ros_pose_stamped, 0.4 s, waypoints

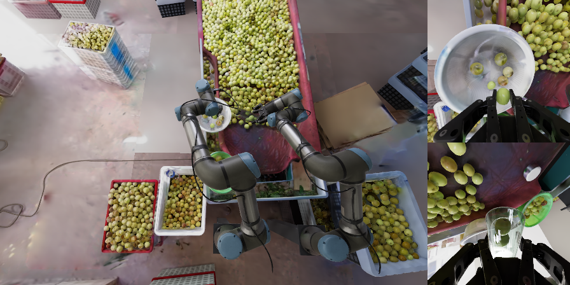R 724 95 234, -31 78 -54, -94 -17 29, 62. L 749 334 224, -9 -23 -97, 8 -97 22, 33. Camera 205 330 1432, 28 1 -96, 2 -100 0
right_pose: {position: {x: 0.7239, y: 0.0947, z: 0.2340}, orientation: {x: -0.628, y: 0.615, z: 0.436, w: 0.196}}
right_gripper: {position: 0.0617}
left_pose: {position: {x: 0.7489, y: 0.3336, z: 0.2241}, orientation: {x: 0.992, y: 0.033, z: -0.051, w: 0.113}}
left_gripper: {position: 0.0331}

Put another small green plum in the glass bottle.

right_pose: {position: {x: 0.7238, y: 0.0947, z: 0.2338}, orientation: {x: -0.627, y: 0.615, z: 0.436, w: 0.196}}
right_gripper: {position: 0.0210}
left_pose: {position: {x: 0.7412, y: 0.2619, z: 0.2881}, orientation: {x: 0.935, y: 0.005, z: -0.028, w: 0.354}}
left_gripper: {position: 0.0326}
